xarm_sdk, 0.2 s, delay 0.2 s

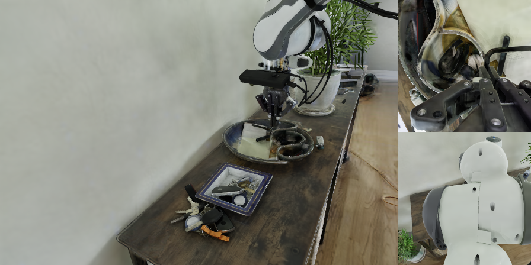R 631 -283 89, -1 0 -100, 98 -22 -1, 6. Camera 400 420 427, 54 -71 -45, -82 -57 -8
arm.set_servo_cartesian([630.7, -283.5, 89.4, -179.6, 0.3, 77.5])
arm.set_gripper_position(58)

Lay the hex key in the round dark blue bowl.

arm.set_servo_cartesian([650.1, -232.4, 85.7, -179.9, -0.1, 79.5])
arm.set_gripper_position(3)
